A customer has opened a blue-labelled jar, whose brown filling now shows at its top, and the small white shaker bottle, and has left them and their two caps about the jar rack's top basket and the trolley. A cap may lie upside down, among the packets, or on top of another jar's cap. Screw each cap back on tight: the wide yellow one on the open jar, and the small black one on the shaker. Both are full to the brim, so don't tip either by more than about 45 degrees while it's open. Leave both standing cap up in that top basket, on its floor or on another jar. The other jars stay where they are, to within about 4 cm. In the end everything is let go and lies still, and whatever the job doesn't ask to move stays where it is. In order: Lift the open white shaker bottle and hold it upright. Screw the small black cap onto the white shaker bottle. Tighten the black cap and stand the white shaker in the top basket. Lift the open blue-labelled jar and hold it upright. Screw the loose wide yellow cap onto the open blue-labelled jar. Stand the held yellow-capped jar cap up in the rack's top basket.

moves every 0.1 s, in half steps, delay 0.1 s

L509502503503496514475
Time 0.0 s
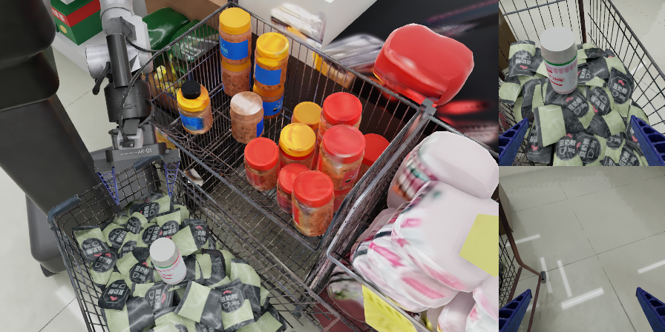C558 R367684264540556427412501452104e316652373 L450685346514555418402499482103e429625464

L518504504507492530475
L540502505512484551486
L551504508516478569500
L565506511523472573500
L569508512531470575500
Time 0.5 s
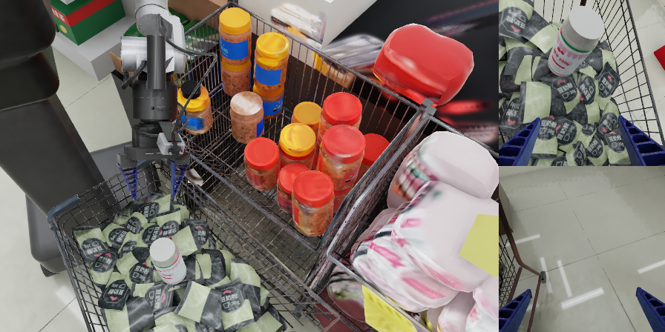C558 R367684264540556427412501452104e316652373 L458688349493569428421452462079e449624460

L569506509535466573500
L571506508539464572500
L552490484545456560500
L539476463551450547500
L509460442546458528500
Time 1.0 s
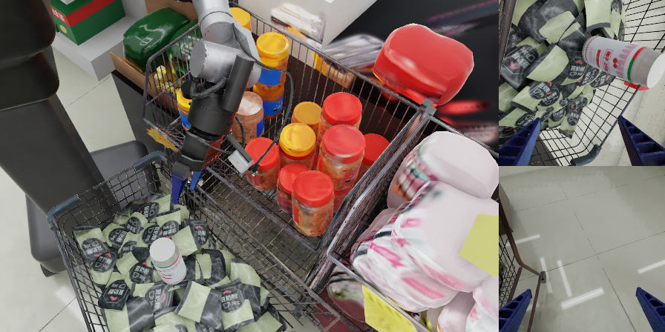C558 R367684264540556427412501452104e316652373 L470687348470581450481443420079e475621445

L501472459526478508500
L487464451526478505500
L481456437538462501500
L476438413534464491500
L467442417535462487500
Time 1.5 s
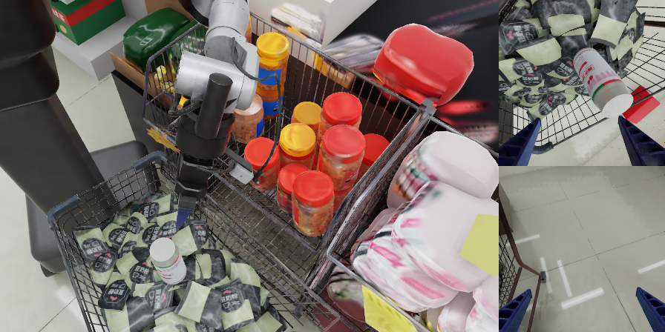C558 R367684264540556427412501452104e316652373 L469678336478592467509469405079e487618423

L471446418535458484500
L478470437530460484500
L485490455528460483500e486468380
L491514480522468486500e492468422
L501522493515478487500
